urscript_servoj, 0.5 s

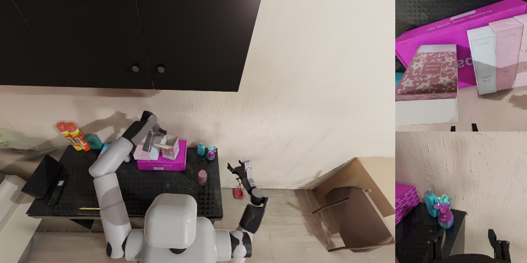R joints -5 9 33 -125 -2 46 51, 465 -313 212, 92 28 -28, 29 -96 -1, 70. L joints -117 22 119 -50 44 -66 -18, 639 168 292, 43 -13 -89, 27 96 -1, 26. Camera -107 -45 1167, 66 -2 -75, 0 -100 3
servoj([-0.0816, 0.1654, 0.5775, -2.1875, -0.0319, 0.8089, 0.8825]) # right
rq_move(0) # right
servoj([-2.0401, 0.3866, 2.0734, -0.8766, 0.7712, -1.1522, -0.3083]) # left
rq_move(161) # left

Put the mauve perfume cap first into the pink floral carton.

servoj([-2.0573, 0.3856, 2.1064, -0.8796, 0.7712, -1.1439, -0.2832]) # left
rq_move(174) # left
